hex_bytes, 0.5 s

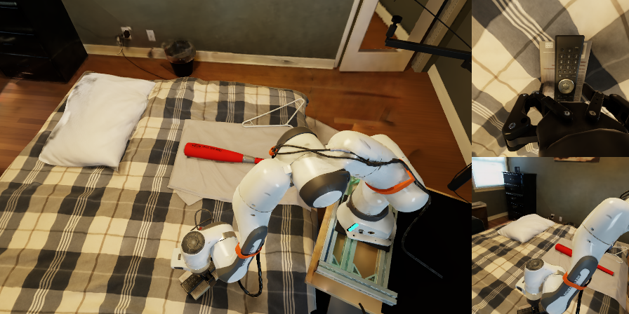R -132 1163 279, -2 100 0, 69 1 -73, 86. Camera 1187, 0 81 58, 100 0 0

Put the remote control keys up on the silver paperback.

8B785734E800800800000
